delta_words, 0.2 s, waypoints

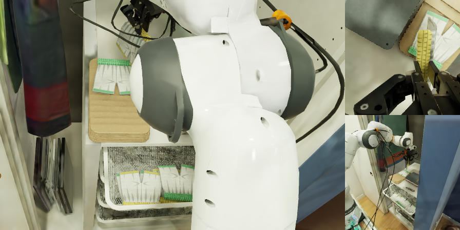R 62 700 757, 1 100 1, -80 2 -60, 17. Camera 885, 17 81 57, 98 -20 0

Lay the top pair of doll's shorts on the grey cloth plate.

R right 17 up 10 near 6 cw 29 tipleft 1 close 17
